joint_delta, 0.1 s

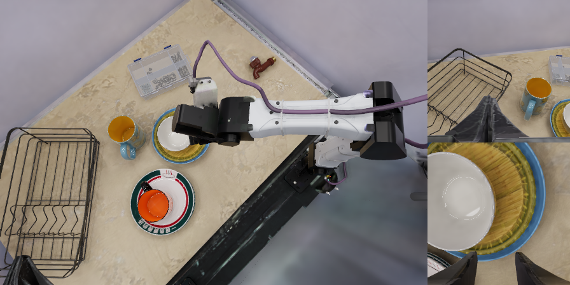R joints 39 92 73 -47 21 66, 304 -97 129, 52 -5 -86, -46 -86 -22, 37. L joints -6 41 64 -23 5 -4, 264 260 413, 98 -19 0, -19 -98 6, 0. Camera 139 -1 767, 18 -16 -97, -69 -72 -1

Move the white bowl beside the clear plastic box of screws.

R494519520490484513499
